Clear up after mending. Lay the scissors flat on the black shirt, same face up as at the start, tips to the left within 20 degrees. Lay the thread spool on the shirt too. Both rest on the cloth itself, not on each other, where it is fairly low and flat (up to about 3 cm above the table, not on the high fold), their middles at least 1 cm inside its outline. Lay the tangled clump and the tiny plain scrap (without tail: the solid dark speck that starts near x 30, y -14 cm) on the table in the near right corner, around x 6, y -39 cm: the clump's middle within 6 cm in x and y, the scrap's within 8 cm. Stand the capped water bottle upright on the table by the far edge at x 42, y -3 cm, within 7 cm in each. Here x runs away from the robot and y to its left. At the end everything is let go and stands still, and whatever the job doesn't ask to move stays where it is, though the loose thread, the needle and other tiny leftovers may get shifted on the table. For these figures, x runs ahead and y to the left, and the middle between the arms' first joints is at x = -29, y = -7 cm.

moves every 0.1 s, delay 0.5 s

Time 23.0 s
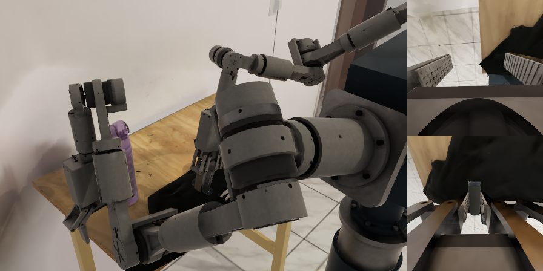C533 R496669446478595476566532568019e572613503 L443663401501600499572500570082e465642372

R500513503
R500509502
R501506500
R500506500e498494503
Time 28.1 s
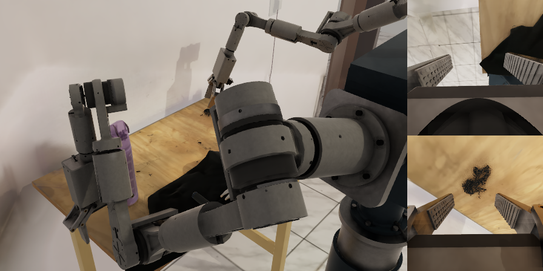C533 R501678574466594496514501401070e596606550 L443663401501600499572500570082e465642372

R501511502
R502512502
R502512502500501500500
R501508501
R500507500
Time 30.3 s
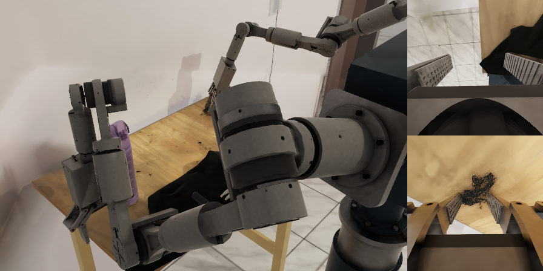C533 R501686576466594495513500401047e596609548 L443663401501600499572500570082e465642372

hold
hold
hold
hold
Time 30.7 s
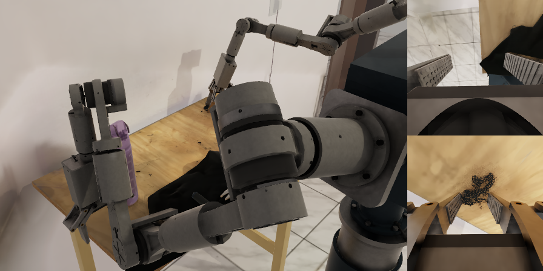C533 R501682575466594495513500401047e596609549 L443663401501600499572500570082e465642372

R501499500501499500490e501500501
R505497500502494500490e507502505
R512495499504486501490e515504509
R519494495506480501490e524506514
R527496490507475501490e530507516
R535498482507469500490e535507517
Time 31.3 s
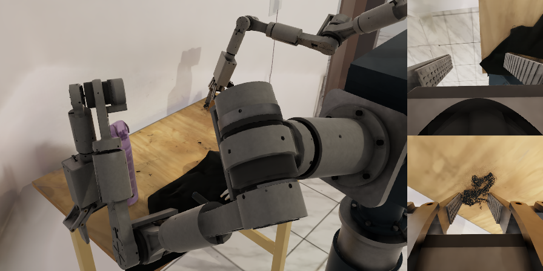C533 R501681575466594496513500401047e597608550 L443663401501600499572500570082e465642372

R546501472507465498490e539505518
R555504463506462497490e542503518
R564509456503459496490e543501517
R574511451501458495490e543499515
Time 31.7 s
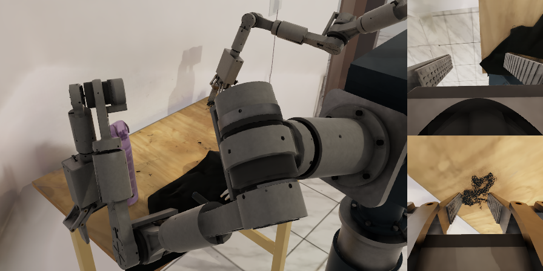C533 R506678573465593493536507407047e604609554 L443663401501600499572500570082e465642372

R580510449499460494490e542497513
R581509452497463494490e538495511
R578506456496466494490e534495509
R568502462495472495490e527495506
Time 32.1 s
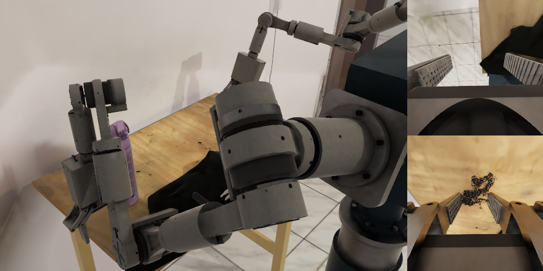C533 R527678558473595484581513442047e620611561 L443663401501600499572500570082e465642372

R553500472495480496490e521495504
R533500484497488497490e512497503
R513500494499495499490e504499501
R503500499
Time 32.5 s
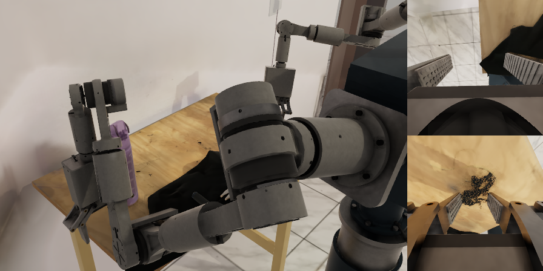C533 R560682537494596471600505498046e636610566 L443663401501600499572500570082e465642372

hold
hold
R501500499
R501500499
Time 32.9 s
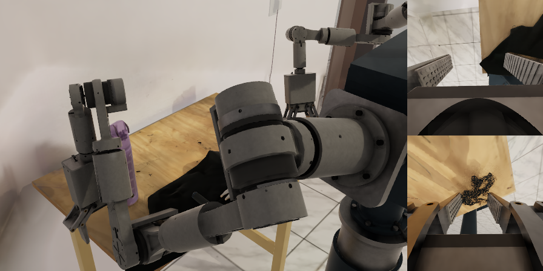C533 R579682527507594466597501524046e644609568 L443663401501600499572500570082e465642372

R501500499
R501505499
R500509500
R501507499
R501505499
R500504500
R500504500
R500503499500500499521
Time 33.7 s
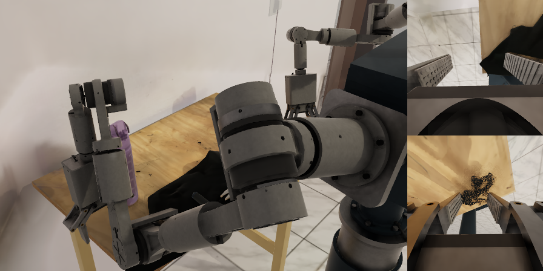C533 R579683527508594466597501524046e644609568 L443663401501600499572500570082e465642372

R500501499500500499521
R499500500500500500517
R500500500500500500506
hold
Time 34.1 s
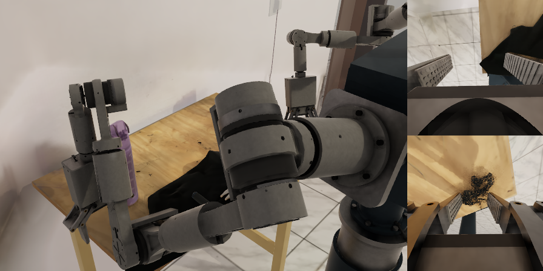C533 R580685527508594466597501524046e645610568 L443663401501600499572500570082e465642372

hold
hold
R500494500
R500489500
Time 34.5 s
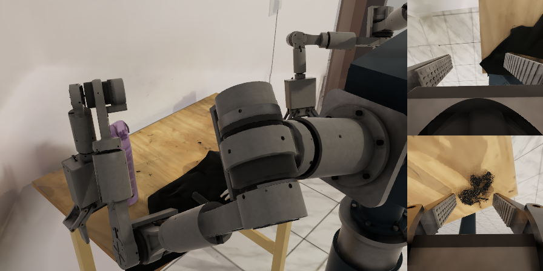C533 R580686526508594466597500524064e644610567 L443663401501600499572500570082e465642372

R500488501
R500488501
R500491500500500500486
R499495500500500501486
R500497501500501500472
R501497501500501500485
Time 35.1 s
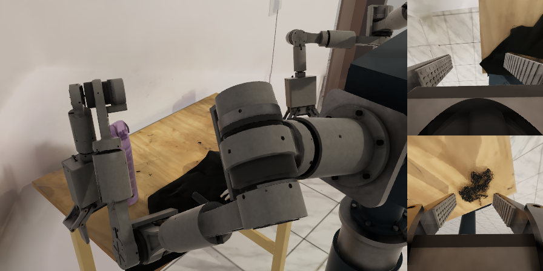C533 R580684526509594466597500525064e644610568 L443663401501600499572500570082e465642372

R499496500500500500475
R500496500500500500486
R500497500500500500474
R500497500500500500486
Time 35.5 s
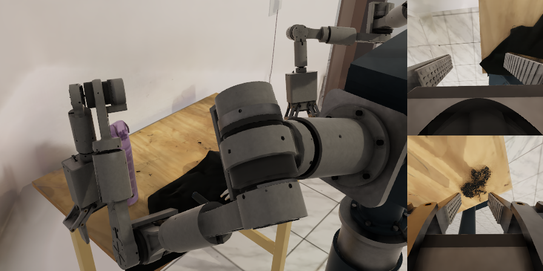C533 R580681526508594466597500525048e644608568 L443663401501600499572500570082e465642372

R499498500500500500494
hold
hold
hold
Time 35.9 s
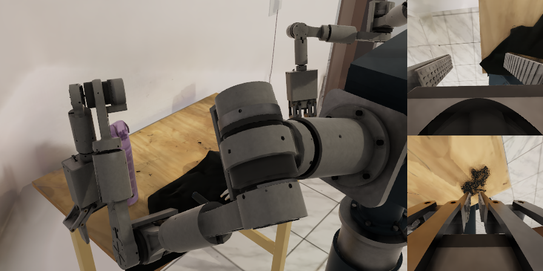C533 R580679526508594466597500524010e644607569 L443663401501600499572500570082e465642372

hold
R491501501501501501500e496501499
R467505504502504504500e483505496
R436508506503506508500e466509491
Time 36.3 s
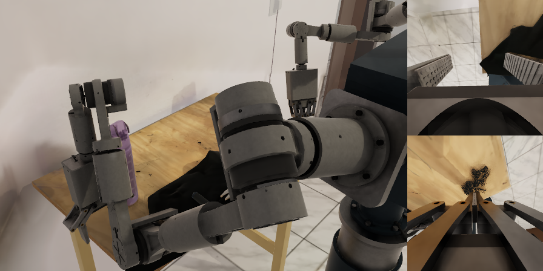C533 R580678526508594466597500524000e644607569 L443663401501600499572500570082e465642372

R412508506504508511500e450510485
R398507503506509512500e440507480
R391505499507508512500e431502473
R393500495508506511500e429496467
R402497489509504509500e431491463
R415494485510502508500e439486461
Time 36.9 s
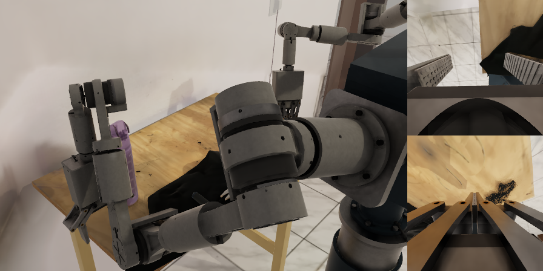C533 R566680529501595469598505518000e636608567 L443663401501600499572500570082e465642372

R431492484510501507500e450485464
R450492485508500505500e463487470
R472494490504499503500e479491481
R489497495e492496493
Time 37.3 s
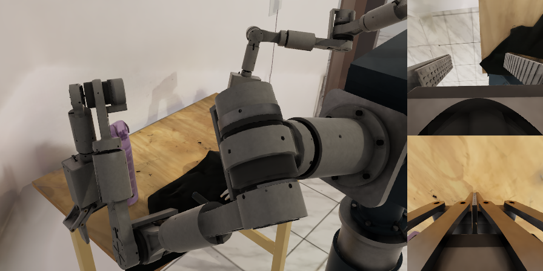C533 R515683530479596483597523507000e606609555 L443663401501600499572500570082e465642372

R498500498
hold
hold
hold
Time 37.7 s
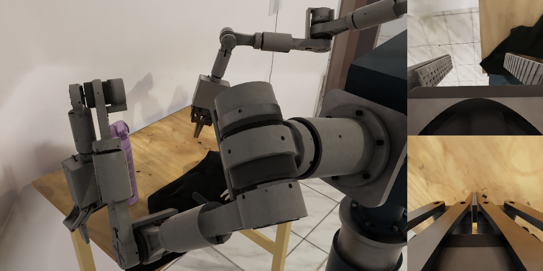C533 R490681525470595495595531509000e587604542 L443663401501600499572500570082e465642372

R500505501
R500510501
R501512501500501499500
R501511501
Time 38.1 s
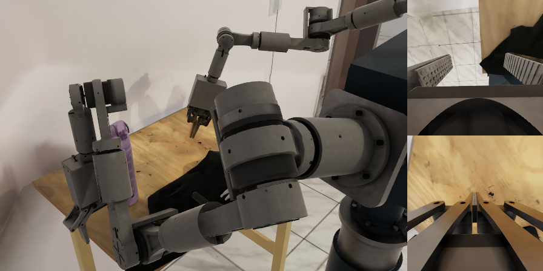C533 R486680524468595496594532509000e585603540 L443663401501600499572500570082e465642372

R501509500
R501507500
R502505500
R502503500
R504502500
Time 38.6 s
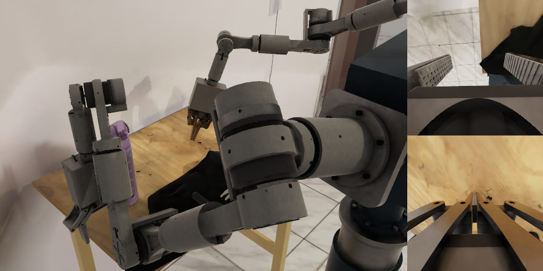C533 R487683525469595497595531509000e585604539 L443663401501600499572500570082e465642372

R505501500
R506501500
R507501501
R507500501
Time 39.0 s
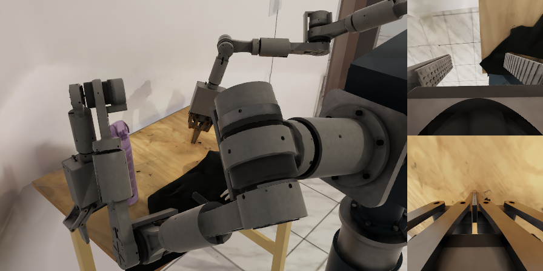C533 R487686525469595497595531508000e585606539 L443663401501600499572500570082e465642372

R508500501
R511501502
R513500502
R514500502
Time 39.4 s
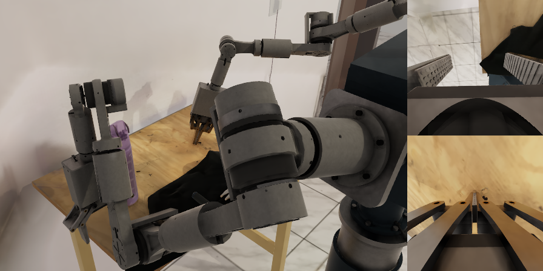C533 R489687524469595496595531509000e587607540 L443663401501600499572500570082e465642372

R513501502
R513501502
R513500502
R514500502
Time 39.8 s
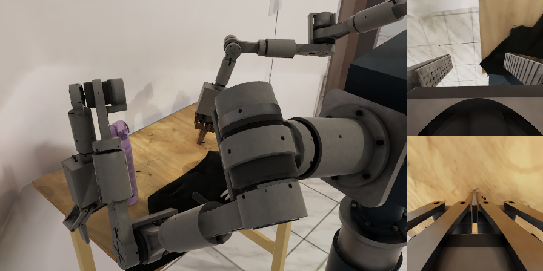C533 R493687525469595497594531509000e591608543 L443663401501600499572500570082e465642372

R512501502
R512501502
R514500501
R514500502
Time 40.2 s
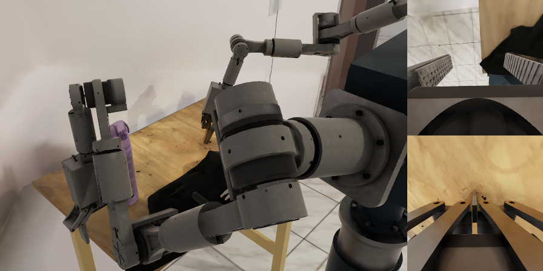C533 R498687525469595497594531509000e595609546 L443663401501600499572500570082e465642372

R512500502
R512500502
R514500502
R514500502
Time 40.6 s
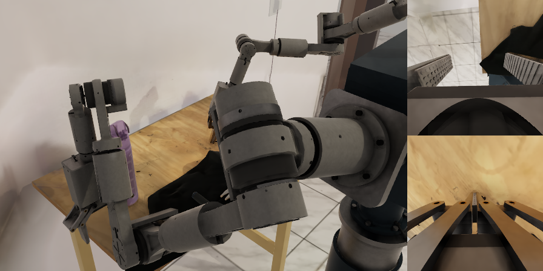C533 R504687526469595497594531509000e600610550 L443663401501600499572500570082e465642372

R512501501
R513501501
R514500502
R514500502
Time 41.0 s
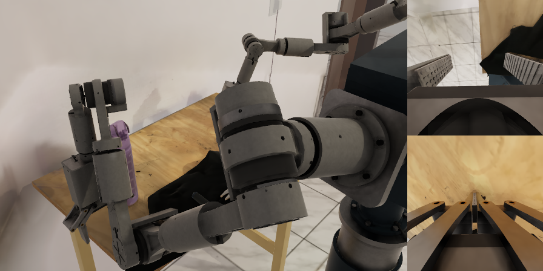C533 R510686526469595497594531509000e605611553 L443663401501600499572500570082e465642372

R512500501
R513501502
R514501502
R514501502
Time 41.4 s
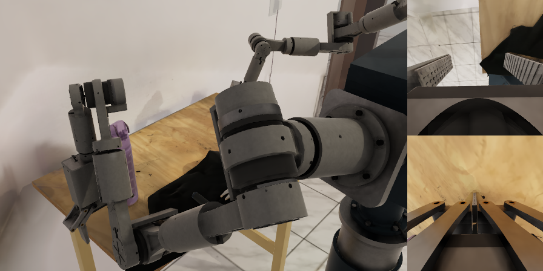C533 R515686527468595496594532509000e609611556 L443663401501600499572500570082e465642372

R512500502
R513500502
R514500501
R514501501
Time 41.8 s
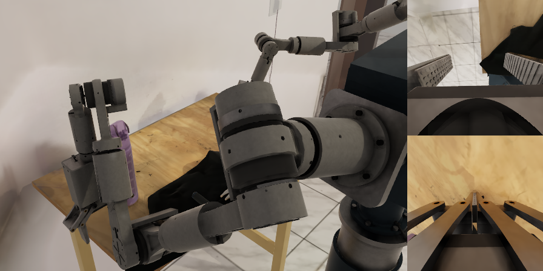C533 R521686527468595496594532509000e614611558 L443663401501600499572500570082e465642372

R512501502
R513500502
R514500502
R515501501
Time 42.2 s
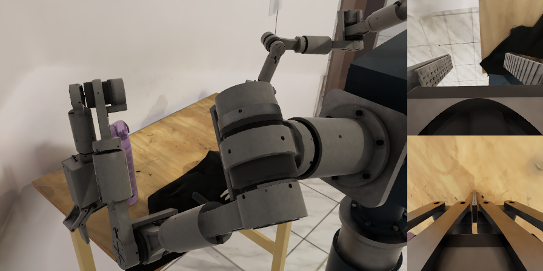C533 R526686528468595496594532509000e619611561 L443663401501600499572500570082e465642372

R513501501
R512500502
R514500502
R515501502
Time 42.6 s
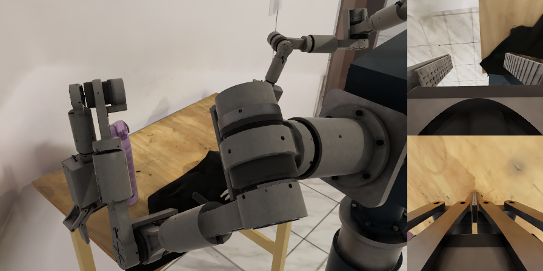C533 R532686528468595496594532509000e624611563 L443663401501600499572500570082e465642372

R513501502
R513500502
R514500502
R514501501
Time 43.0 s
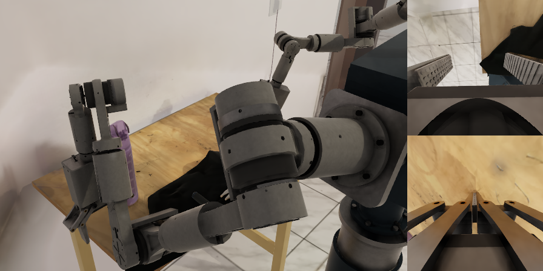C533 R537686529468595496594532509000e628610564 L443663401501600499572500570082e465642372

R512501501e510490506
R513500502e510488507
R514500503
R514500502
